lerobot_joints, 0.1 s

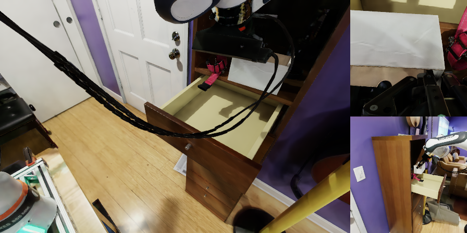R joints -19 10 -6 -97 30 137 -53, 701 -249 88, 58 8 -81, -19 98 -4, 9. Camera 225 -475 318, 49 53 -70, 71 -70 -3
{"j1.pos": -18.9, "j2.pos": 10.4, "j3.pos": -5.6, "j4.pos": -97.1, "j5.pos": 29.9, "j6.pos": 136.7, "j7.pos": -53.5, "grip.pos": 10}

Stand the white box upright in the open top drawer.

{"j1.pos": -18.9, "j2.pos": 0.5, "j3.pos": -7.0, "j4.pos": -109.5, "j5.pos": 28.0, "j6.pos": 140.2, "j7.pos": -51.6, "grip.pos": 10}
